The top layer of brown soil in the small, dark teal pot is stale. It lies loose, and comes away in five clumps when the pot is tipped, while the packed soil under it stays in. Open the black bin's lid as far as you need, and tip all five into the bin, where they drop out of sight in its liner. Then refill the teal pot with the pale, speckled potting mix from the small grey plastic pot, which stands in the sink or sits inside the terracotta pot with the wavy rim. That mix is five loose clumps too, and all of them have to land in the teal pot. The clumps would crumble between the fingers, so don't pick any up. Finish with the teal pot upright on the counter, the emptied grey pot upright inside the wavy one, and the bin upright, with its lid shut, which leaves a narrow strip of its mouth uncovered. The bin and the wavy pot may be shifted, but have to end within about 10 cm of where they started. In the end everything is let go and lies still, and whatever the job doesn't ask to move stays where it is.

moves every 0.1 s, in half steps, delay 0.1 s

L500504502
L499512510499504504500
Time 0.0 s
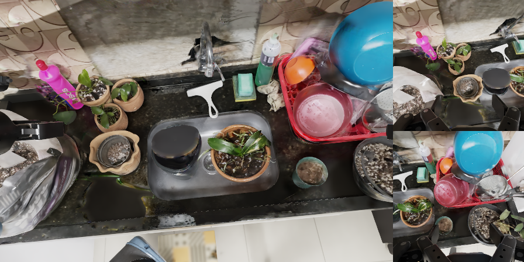C565 R596627304503589545600497498087 L412622307501587549600500498087

L499526522499510508500
L501544536498518512500
L507564551495526518500
L513584564495534521500
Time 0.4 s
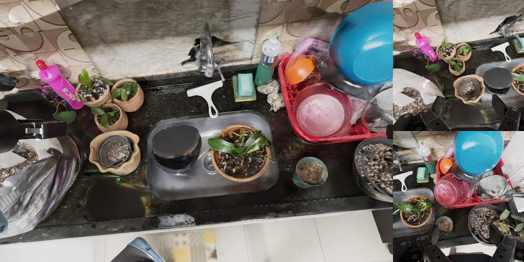C565 R596627304503589545600497498087 L412626310500587549600504493087

L525602576496540526500
L540618587498546530500
L558634591497550534500
L578646590499554538500
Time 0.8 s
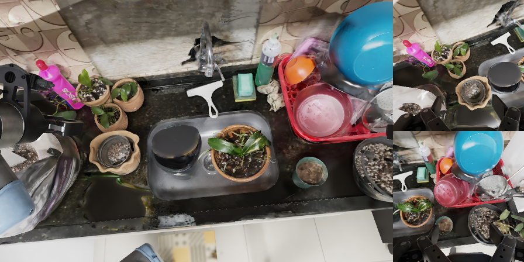C565 R596627304503589545600497498087 L415638319499588548596514476087

L599656585500556540500
L618662576502558543500
L637666560506560543500
L652666542508560542500
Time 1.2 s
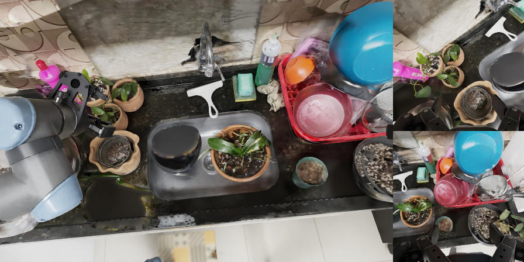C565 R596627304503589545600497498087 L426657329495587548584530455087

L661660521510560542500
L666654498510560540500
L667642477513558538500
L662630459513554536500
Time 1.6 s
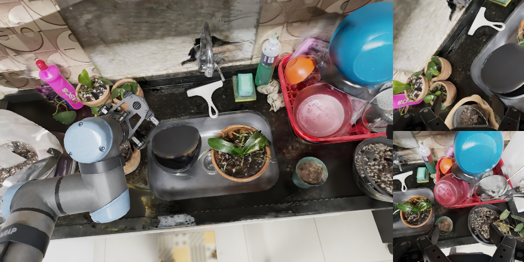C565 R596627304503589545600497498087 L446676332493584553564545438087

L650616443515552535500
L637602431516546533500
L620586424514542528500
L602572426513538524500
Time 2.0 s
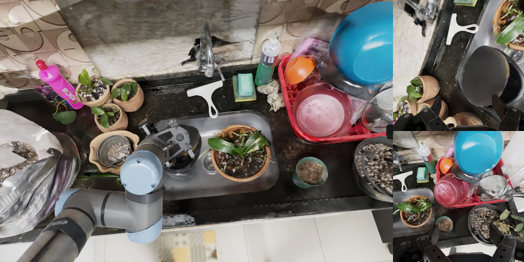C565 R596627304503589545600497498087 L463690325493580560543557430087

L583556429511532520500
L563544440510526516500
L545530454506518511500
L529518470505512507500
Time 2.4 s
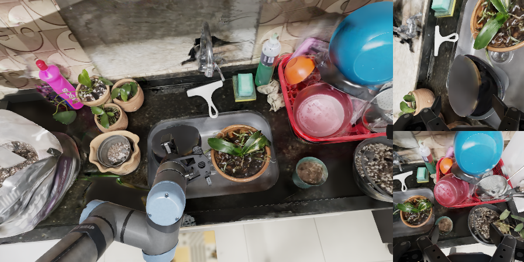C565 R596627304503589545600497498087 L473697318495576564529563428087

L517510482503506505500
L509506491
L505504497
hold
